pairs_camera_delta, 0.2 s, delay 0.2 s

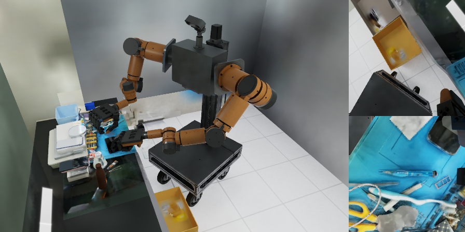R -472 113 1718, 0 92 39, 98 -8 18, 8, tips -98 -83 140, -84 -97 140, -52 -100 132, -37 -91 42, -19 -109 35. L -272 204 1650, 11 72 68, -84 44 -32, 117, tips -95 58 161, -154 180 136, -132 203 130, -36 90 44, -18 109 36. Base. Head -15 42. Camera 1119, 0 -83 -56

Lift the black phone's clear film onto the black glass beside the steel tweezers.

R: position x=+0 y=+0 z=-1 rotation rx=+0.1 ry=+0.0 rz=+0.0 grip=-1 thumb thumb_x=+0 thumb_y=+0 thumb_z=+0 index index_x=+0 index_y=-1 index_z=+1 middle middle_x=+0 middle_y=+1 middle_z=+0 ring ring_x=+0 ring_y=+0 ring_z=+0 little little_x=+0 little_y=+0 little_z=+0 | L: position x=+4 y=-7 z=-8 rotation rx=-0.1 ry=+0.1 rz=-0.2 grip=-1 thumb thumb_x=+0 thumb_y=-1 thumb_z=+0 index index_x=+1 index_y=-1 index_z=+2 middle middle_x=+2 middle_y=-1 middle_z=+3 ring ring_x=+0 ring_y=+0 ring_z=-1 little little_x=+0 little_y=+0 little_z=-1 | base forward=+0 left=+0 turn_left=+0.0 | head pan=+0.0 tilt=-0.1
